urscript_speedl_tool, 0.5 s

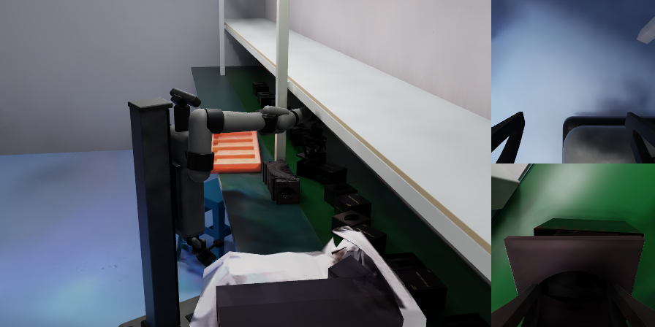R 285 749 2150, -18 98 -1, 61 12 79, 55. L -150 1334 2190, 44 85 29, 55 0 -83, 89. Base. Camera 840, 0 34 94, 100 0 0

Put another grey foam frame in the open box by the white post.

speedl(in_tool([0.001, 0.006, 0.013, 0.01, -0.03, 0.00]), a=5) # right
rq_move(75) # right
speedl(in_tool([0.000, 0.000, 0.000, 0.00, 0.00, 0.00]), a=5) # left
rq_move(3) # left
set_base([0.000, 0.000, 0.002])
